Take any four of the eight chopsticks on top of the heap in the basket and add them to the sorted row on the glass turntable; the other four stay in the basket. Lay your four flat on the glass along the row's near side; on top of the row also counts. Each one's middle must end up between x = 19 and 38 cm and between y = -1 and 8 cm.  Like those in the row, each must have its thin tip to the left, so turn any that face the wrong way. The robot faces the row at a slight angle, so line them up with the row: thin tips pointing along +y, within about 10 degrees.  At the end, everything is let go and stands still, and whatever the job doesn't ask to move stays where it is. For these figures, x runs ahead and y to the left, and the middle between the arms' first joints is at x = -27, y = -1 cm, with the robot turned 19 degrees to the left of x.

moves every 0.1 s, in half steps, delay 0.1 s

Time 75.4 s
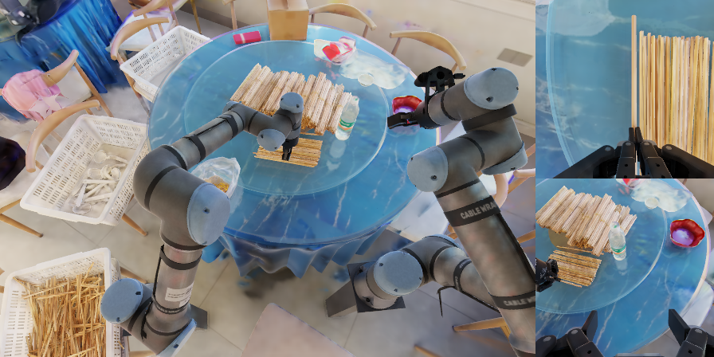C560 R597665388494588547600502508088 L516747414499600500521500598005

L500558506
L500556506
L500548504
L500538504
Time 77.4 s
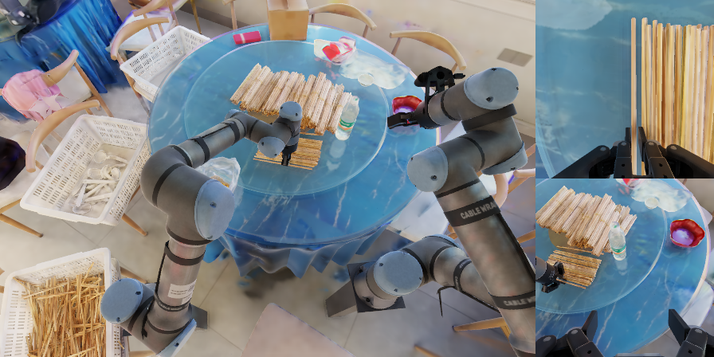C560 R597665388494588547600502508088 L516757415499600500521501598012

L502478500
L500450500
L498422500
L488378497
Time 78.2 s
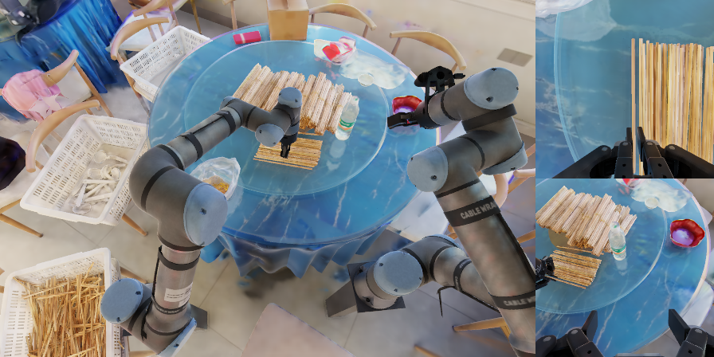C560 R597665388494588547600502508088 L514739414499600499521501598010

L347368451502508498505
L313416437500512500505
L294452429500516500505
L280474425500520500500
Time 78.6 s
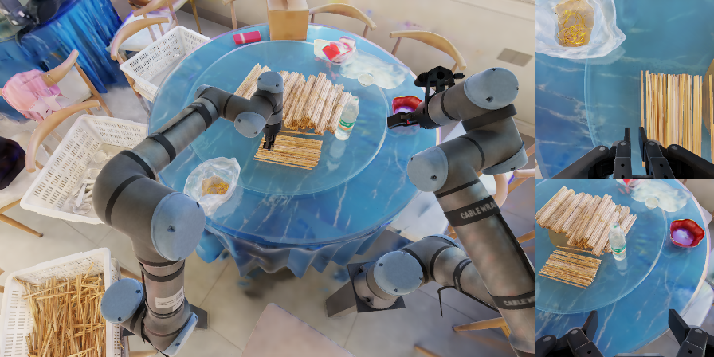C560 R597665388494588547600502508088 L497722409500600500524500597015

L274488424500522500500
L272494422500526500500
L272498422500528500500
L272500422500532500500
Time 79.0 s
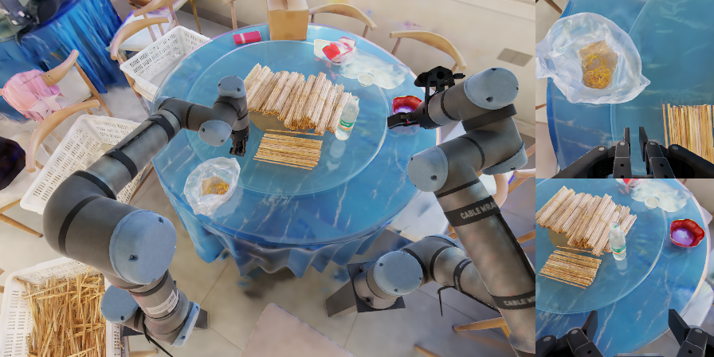C560 R597665388494588547600502508088 L470720401500600500533501594016

L272500422502534500500
L272502422502536500500
L270502422502538500500
L270502422502540500500
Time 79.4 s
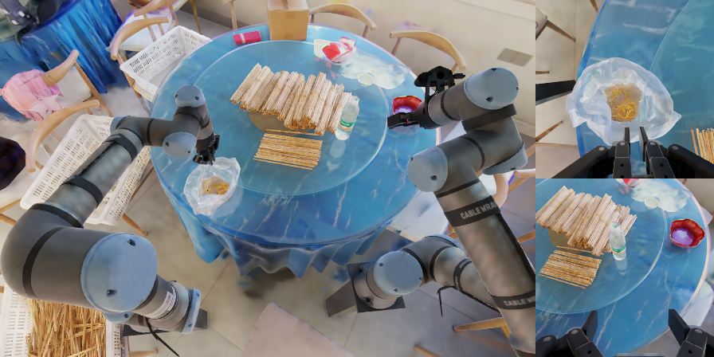C560 R597665388494588547600502508088 L442720392500600500546500589016

L270502422500540500500
L272502420500542500500
L273504416500542500500
L275506414500544500500
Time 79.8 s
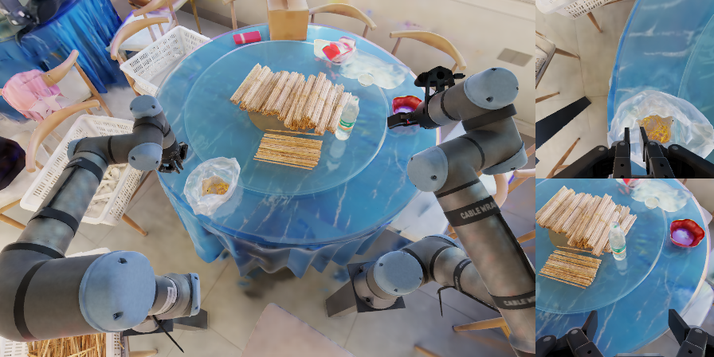C560 R597665388494588547600502508088 L414720383500600500560500580016

L275506412500544500500
L277508408500544500500
L279510406500544500500
L282514401500542500500
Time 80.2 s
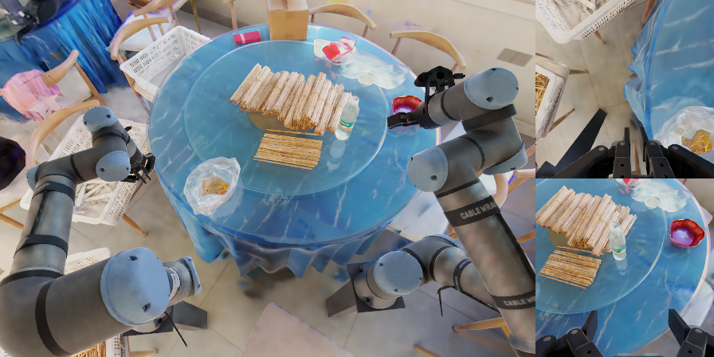C560 R597665388494588547600502508088 L387720373500600500574500568016

L282518397500542500500
L286522387500540500500
L291526381500540502500
L300534370500538502500
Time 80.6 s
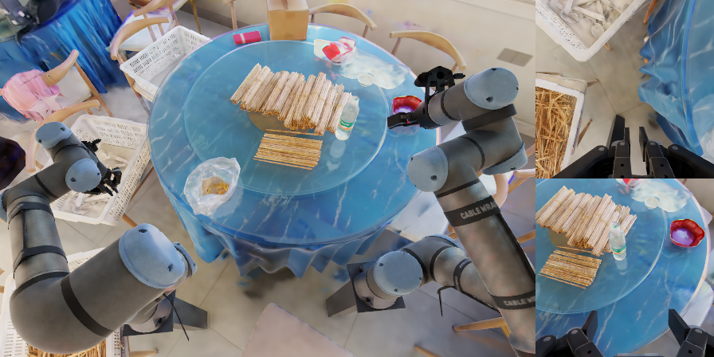C560 R597665388494588547600502508088 L360722362500600500584500554016

L308540360500536502500
L323550345500534502500
L336560334500532500500
L357570319500528500500
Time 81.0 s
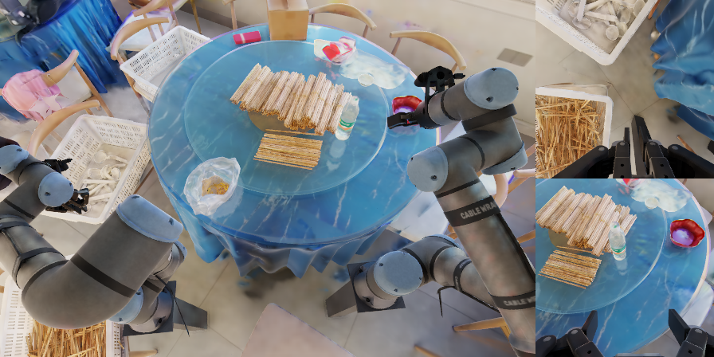C560 R597665388494588547600502508088 L336727346500600500592500540016

L373576310500526500500
L394584301500522500500
L410588294500520500500
L427594291500516500500
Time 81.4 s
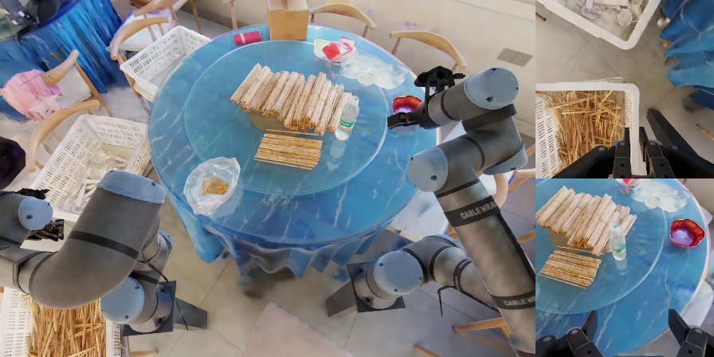C560 R597665388494588547600502508088 L320735323500600500596500530016

L439600288500512500500
L453608289500508500500
L463616291
L480630300
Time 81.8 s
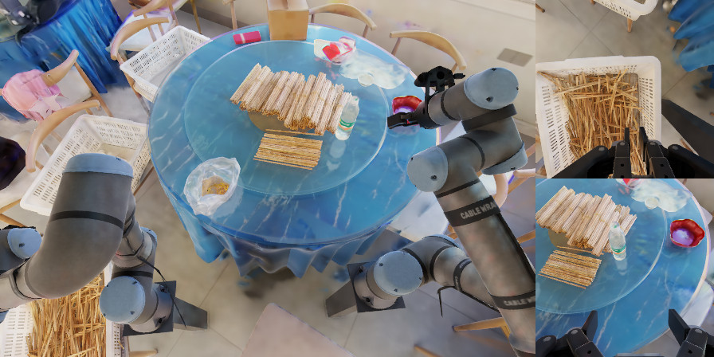C560 R597665388494588547600502508088 L311747298500600500597500524016

L494642307
L512662330
L525678349
L531696380
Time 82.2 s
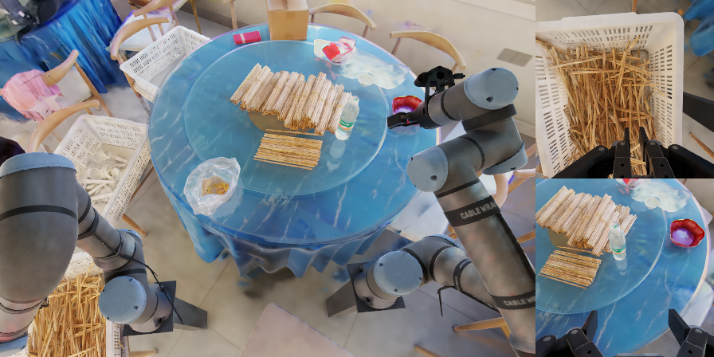C560 R597665388494588547600502508088 L309764275500600500597500523016

L534710406
L528702434
L525692455
L518660475
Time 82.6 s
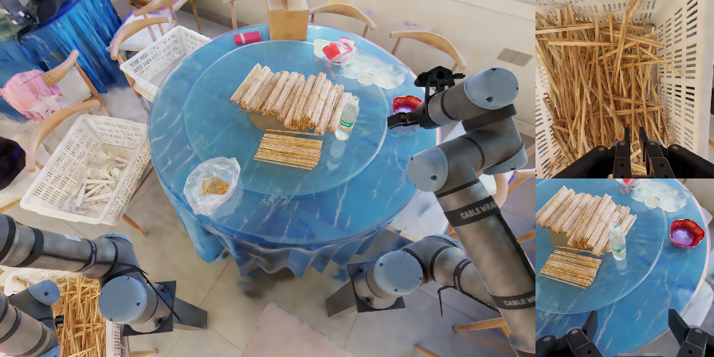C560 R597665388494588547600502508088 L311788262500600500597500523016

L513634487
L510600495
L506576496
L504548498
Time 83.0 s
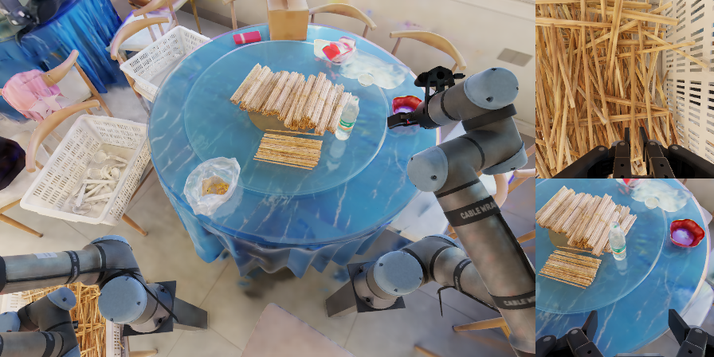C560 R597665388494588547600502508088 L313805259500600500597500523016

L502530500
L500516500
L500506500
hold
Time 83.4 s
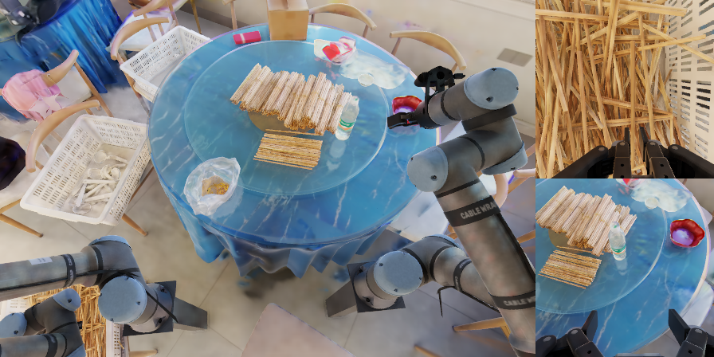C560 R597665388494588547600502508088 L313810259500600500597500523016

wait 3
L502506500
L502512500
L502528500
L502544500
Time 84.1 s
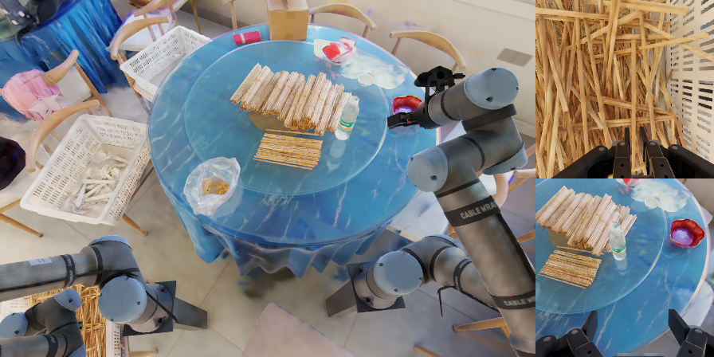C560 R597665388494588547600502508088 L313811259500600500597500523016

L500550500
L500550500
L500542500
L500532500
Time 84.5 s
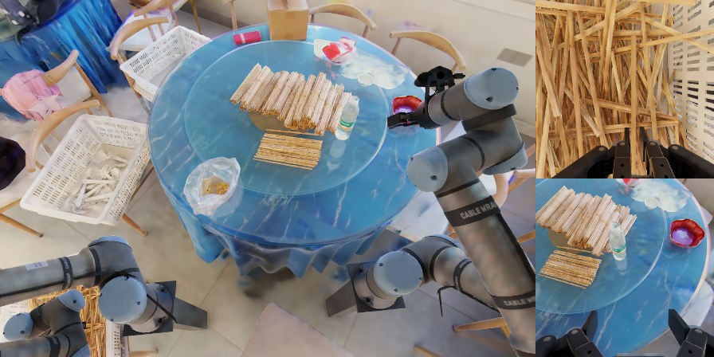C560 R597665388494588547600502508088 L314816259500600500597500523016

L500524500
L500518498
L498512498
L498508498
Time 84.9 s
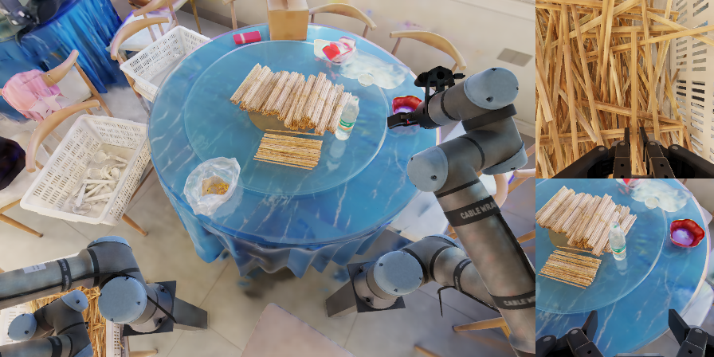C560 R597665388494588547600502508088 L314820259500600500597500523016

L498504498500502500484
L500502500500502500484
L500502500500500500484
hold
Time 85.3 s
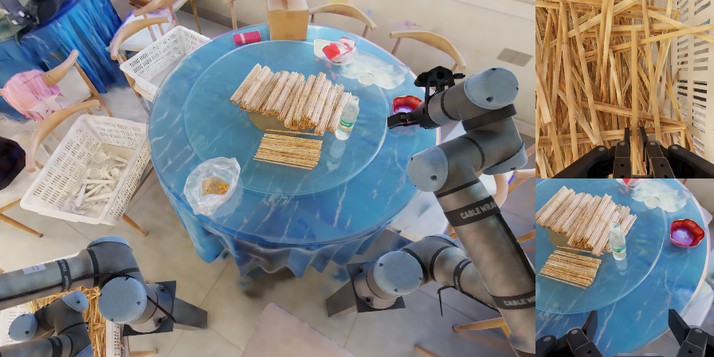C560 R597665388494588547600502508088 L314820259500600500597500523010

L500500500500500500495
L500500500500500500495
L500490500500500500495
L500480500
L500450502
L500422504
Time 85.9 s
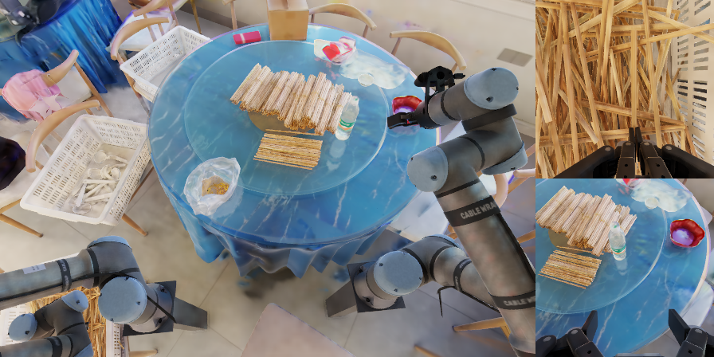C560 R597665388494588547600502508088 L313820259500600500597500523005

L497380514
L494346526
L489314547
L484296567
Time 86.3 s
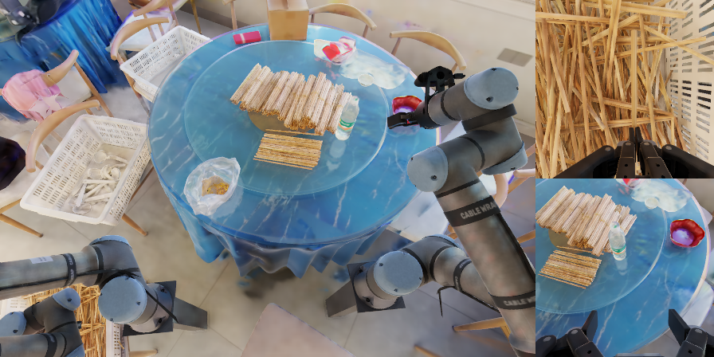C560 R597665388494588547600502508088 L313807260500600500597500523005

L478290593
L473292615
L466308634
L461322648
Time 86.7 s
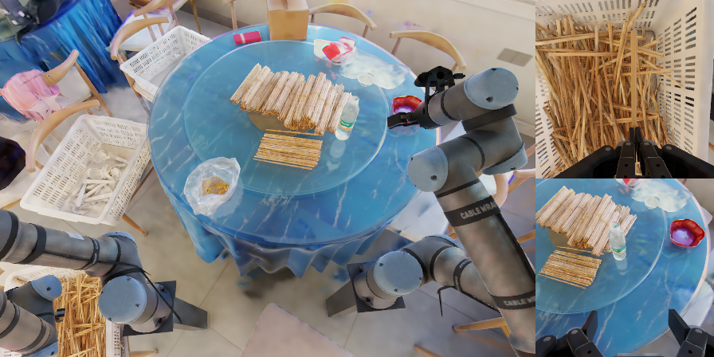C560 R597665388494588547600502508088 L309783270500600500597500523005

L463352644
L466378636
L473412611
L479436585
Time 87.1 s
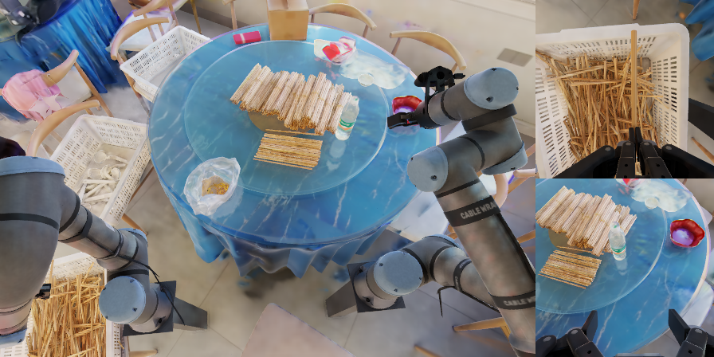C560 R597665388494588547600502508088 L305764287500600500597500523005

L487460555
L492476534
L497486518
L499492510
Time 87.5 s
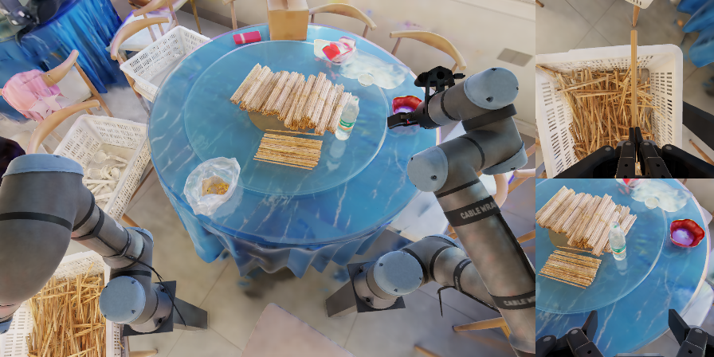C560 R597665388494588547600502508088 L303759294500600500597500523005

L500496504
hold
hold
hold
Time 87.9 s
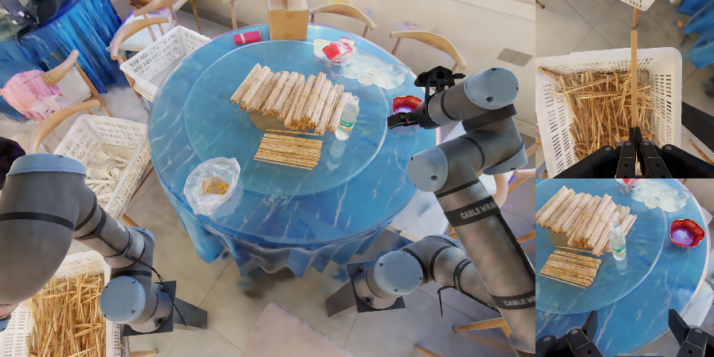C560 R597665388494588547600502508088 L302758296500600500597500523005

hold
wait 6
L505494510
L509488519
L521470543
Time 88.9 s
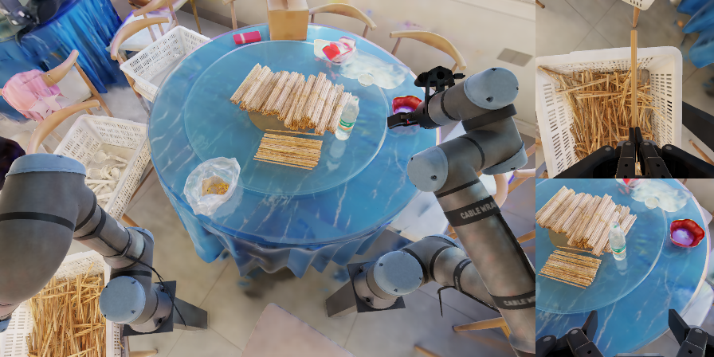C560 R597665388494588547600502508088 L303758295500600500597500523005

L530454566500504500495
L548430599500508500495
L562410626500514500495
L581396651500524500495
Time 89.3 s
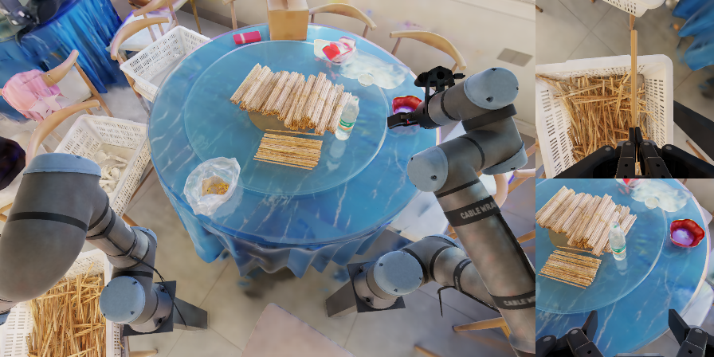C560 R597665388494588547600502508088 L306753303500600500598500522005

L596386668500532500495
L612384675500542502495
L621384680500550502495
L638392677500558502495
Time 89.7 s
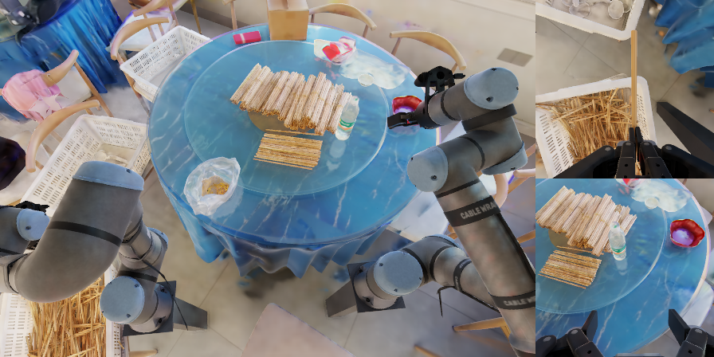C560 R597665388494588547600502508088 L317741322500600500600500509005

L648400673500564500495
L666414664500570500495
L679426657500576500495
L694440644502582500495
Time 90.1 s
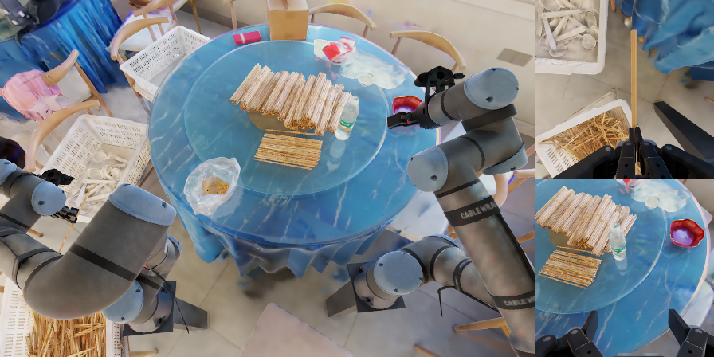C560 R597665388494588547600502508088 L334729343500600500599500484005

L706452633502586500495
L715462621502588500495
L722470612500590500495
L728476604500592500495
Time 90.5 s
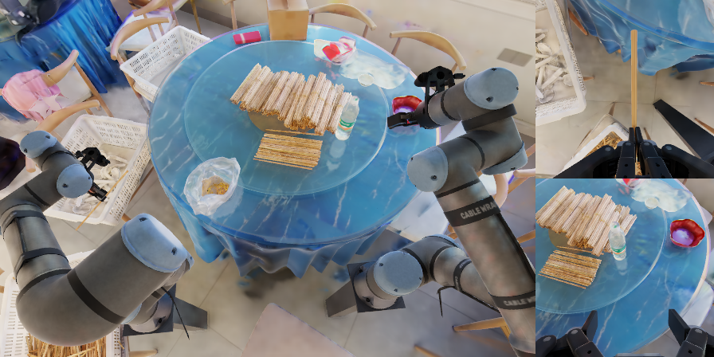C560 R597665388494588547600502508088 L358723360500600500587500451005

L731480596500592500495
L735486590500592500495
L735488586500592500495
L737490583500590500495
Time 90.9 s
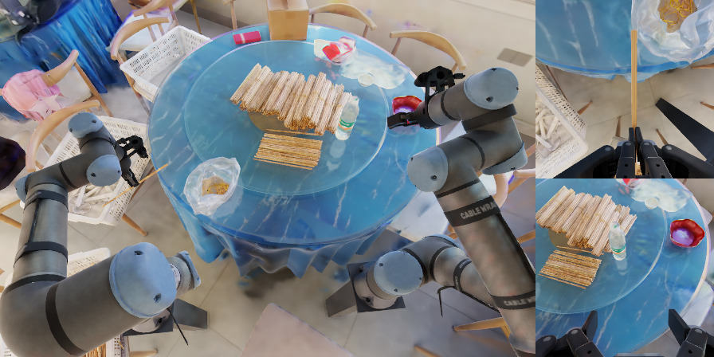C560 R597665388494588547600502508088 L385721372500600500562500422005

L740492579502588500495
L742494577502584500495
L742496575502582500495
L742496573500576500495
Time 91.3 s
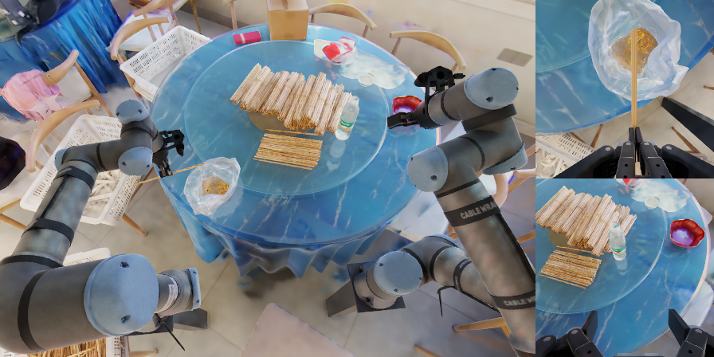C560 R597665388494588547600502508088 L413720382500600500530500405005

L744498573500570500495
L744498573500562500495
L744498573500556500495
L744498571500548500495
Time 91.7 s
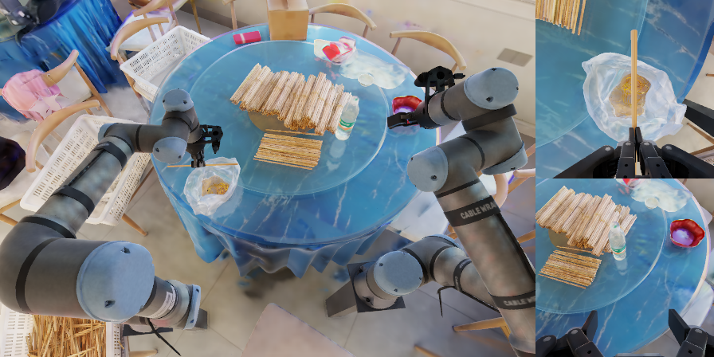C560 R597665388494588547600502508088 L441720391500600500500500400005

L744498571500540500495
L744500571500528500495
L744500571500520500495
L742510569500512500495
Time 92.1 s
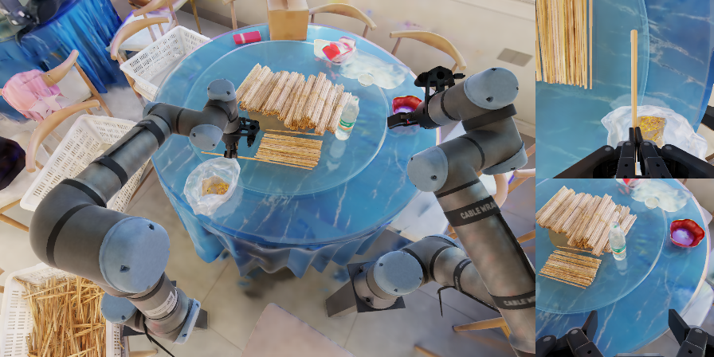C560 R597665388494588547600502508088 L470720400500600500483500401005

L740520569500506500495
L711558559
L681592549
L632636534
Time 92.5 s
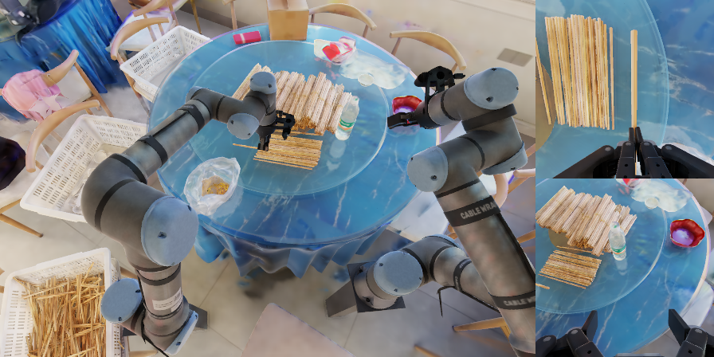C560 R597665388494588547600502508088 L498723409500600499479499402005

L591670524
L557672513
L534664506
L518632501
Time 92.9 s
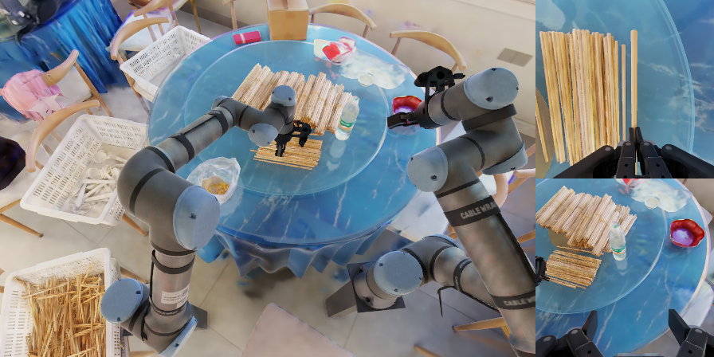C560 R597665388494588547600502508088 L510741413500600500479500402005

L512602499
L506570498
L506550496
L504530496
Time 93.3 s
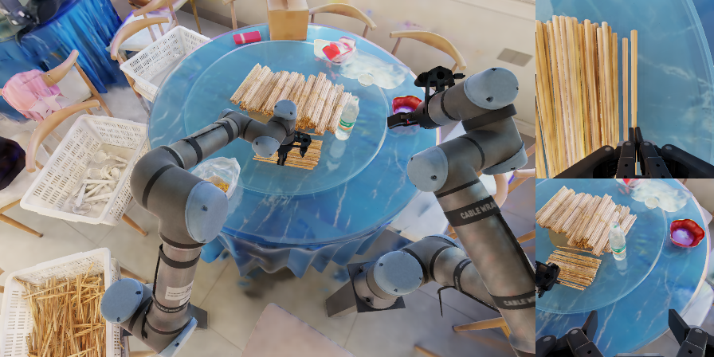C560 R597665388494588547600502508088 L512754413500600500479500402005

L504518496
L504510498
L502504498
hold
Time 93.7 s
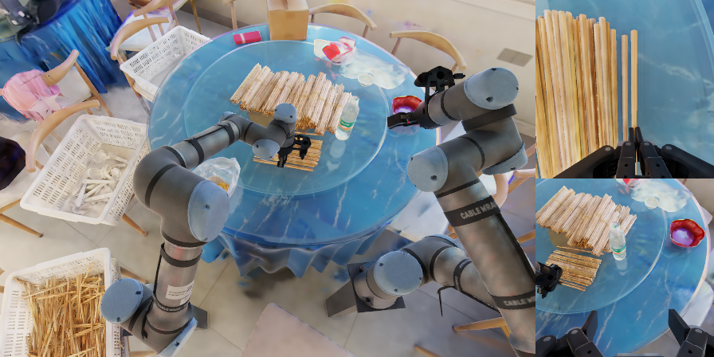C560 R597665388494588547600502508088 L512757413500600500479500402005

hold
hold
hold
L500498500500500500514
L500498500500500500506
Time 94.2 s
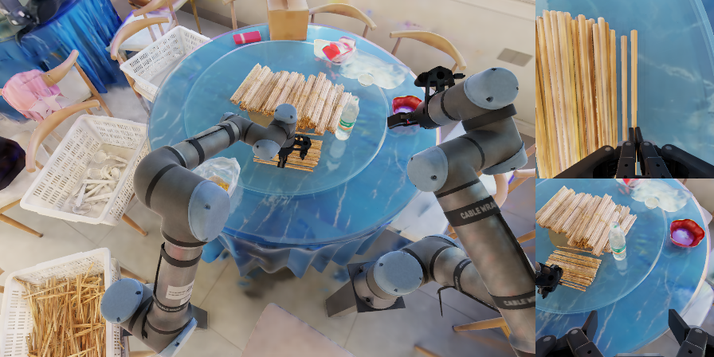C560 R597665388494588547600502508088 L512758413500600500479500402005

L500498500500500500506
L500498500500500500506
L500488500
L500478500
